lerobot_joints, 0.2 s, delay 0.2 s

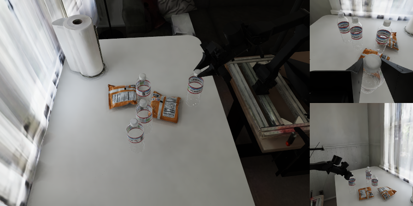R joints 12 67 57 -23 1 0, 364 77 233, 82 16 -55, 20 -98 0, 24. Camera 597 693 848, -6 -62 -78, -99 10 0
{"j1.pos": 12.1, "j2.pos": 67.3, "j3.pos": 56.7, "j4.pos": -22.6, "j5.pos": 0.6, "j6.pos": 0.3, "grip.pos": 27}

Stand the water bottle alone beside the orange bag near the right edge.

{"j1.pos": 12.1, "j2.pos": 66.8, "j3.pos": 56.1, "j4.pos": -21.2, "j5.pos": 0.4, "j6.pos": 0.2, "grip.pos": 10}
